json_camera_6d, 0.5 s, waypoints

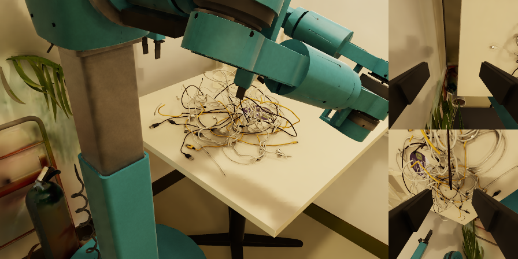R 150 -123 984, -10 59 80, -47 69 -56, 56. L -177 -316 1363, -2 86 51, 70 38 -61, 72. Camera 616, 0 -85 -53
{"right": {"position": [0.150, -0.123, 0.984], "rotation": [0.878, 0.434, -0.203, -0.468, 0.685, -0.559], "gripper": 0.056}, "left": {"position": [-0.177, -0.316, 1.363], "rotation": [0.719, -0.343, 0.605, 0.695, 0.382, -0.609], "gripper": 0.072}}

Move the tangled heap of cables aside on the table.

{"right": {"position": [0.148, -0.090, 1.034], "rotation": [0.874, 0.441, -0.204, -0.474, 0.681, -0.559], "gripper": 0.035}, "left": {"position": [-0.175, -0.314, 1.362], "rotation": [0.717, -0.342, 0.607, 0.696, 0.380, -0.609], "gripper": 0.072}}
